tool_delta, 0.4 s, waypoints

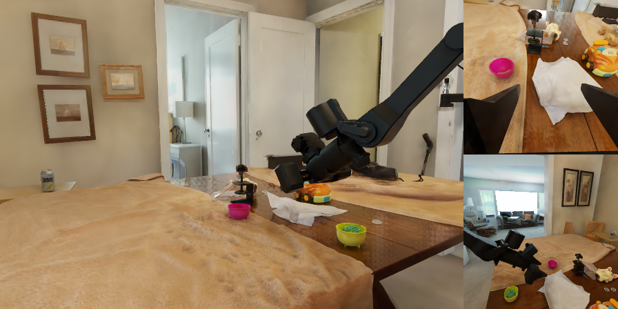R 160 155 720, -35 54 77, 88 -8 46, 85. Camera 260, 0 11 99, 100 2 0

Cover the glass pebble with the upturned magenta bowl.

R519386561506522499501
